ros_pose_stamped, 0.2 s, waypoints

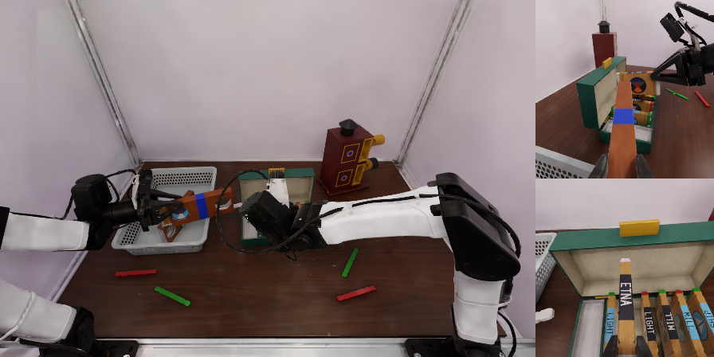R 310 -8 167, 91 7 -41, 5 -100 -6, 12. L 297 244 192, 35 -93 -7, -94 -35 0, 21. Camera -176 10 659, 77 0 -63, 0 -100 0
right_pose: {position: {x: 0.3095, y: -0.0078, z: 0.1665}, orientation: {x: -0.839, y: -0.005, z: -0.543, w: 0.038}}
right_gripper: {position: 0.0119}
left_pose: {position: {x: 0.2967, y: 0.2436, z: 0.1919}, orientation: {x: 0.601, y: -0.418, z: 0.560, w: 0.387}}
left_gripper: {position: 0.0209}

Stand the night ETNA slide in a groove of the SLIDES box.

right_pose: {position: {x: 0.3097, y: -0.0087, z: 0.1328}, orientation: {x: -0.848, y: -0.025, z: -0.530, w: 0.018}}
right_gripper: {position: 0.0000}
left_pose: {position: {x: 0.2965, y: 0.2430, z: 0.1918}, orientation: {x: 0.600, y: -0.419, z: 0.562, w: 0.386}}
left_gripper: {position: 0.0000}
